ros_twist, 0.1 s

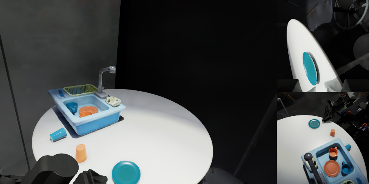R 401 -165 19, 75 -37 -55, -49 25 -84, 22. Camera 193 -361 431, 82 44 -36, 52 -85 13

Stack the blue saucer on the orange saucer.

twist: {linear: {x: 0.009, y: -0.004, z: -0.027}, angular: {x: -0.02, y: 0.02, z: 0.00}}
gripper: {position: 0.022}
